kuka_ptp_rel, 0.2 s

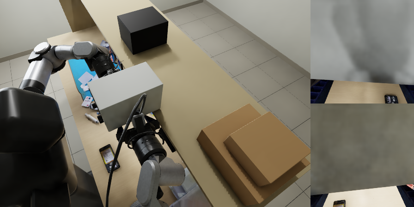R joints -56 -73 22 -113 48 -58 52, 349 -30 429, 5 94 -34, 99 -8 -8, 103. L joints -52 81 -25 -111 -37 -56 -42, 348 56 426, 4 -94 -34, -99 -8 8, 102. Camera 261 -369 1060, 28 48 -83, 87 -49 1

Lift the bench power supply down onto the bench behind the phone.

R: PTP_REL {A1 -0.02, A2 -0.04, A3 -0.04, A4 0.00, A5 0.02, A6 0.19, A7 0.15}
R: GRIP(103.3)
L: PTP_REL {A1 0.27, A2 0.09, A3 0.07, A4 -0.15, A5 0.06, A6 0.12, A7 0.15}
L: GRIP(103.3)
